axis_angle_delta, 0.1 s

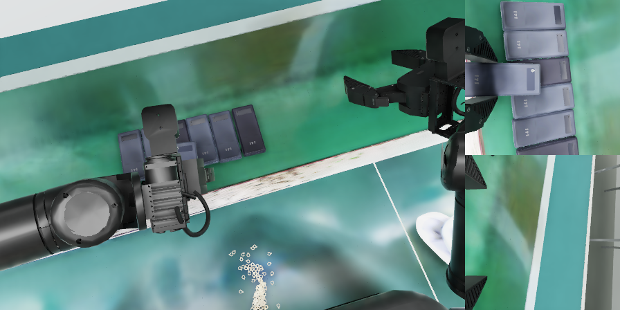R 479 -345 122, 77 21 -60, 25 -97 -2, 108. L 385 35 43, 31 -5 -95, -14 -99 0, 47. Camera 150 12 743, 34 -10 -93, -28 -96 0

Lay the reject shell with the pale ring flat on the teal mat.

left position: -2.6 1.2 -0.1; rotation: -0.04 0.29 -0.96 1.3; gripper: 3.0
